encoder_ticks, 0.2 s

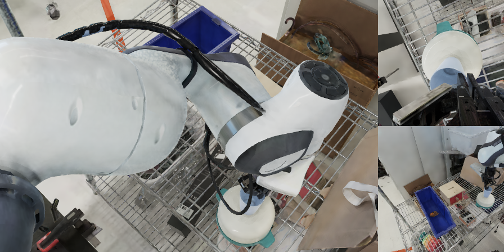R joints 4 38 -16 -99 13 129 91, 639 -106 136, -9 4 -100, 94 -33 -10, 4. Camera 315 -229 903, 37 37 -86, 71 -71 0
2096,2479,1866,926,2201,3514,3086,4

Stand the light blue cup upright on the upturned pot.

2096,2485,1867,916,2203,3532,3083,0
